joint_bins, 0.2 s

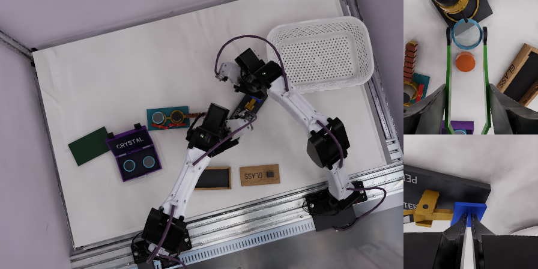R joints 23 131 113 -62 -6 -32, 420 -134 52, 10 14 -98, 82 -57 1, 0. L joints -39 111 91 -57 13 39, 297 46 105, 4 -34 -94, -98 -17 2, 50. Camera 219 108 1322, 8 -2 -100, -26 -97 0

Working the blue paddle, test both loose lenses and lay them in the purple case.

128 128 128 128 128 128 0 126 134 135 127 127 125 114
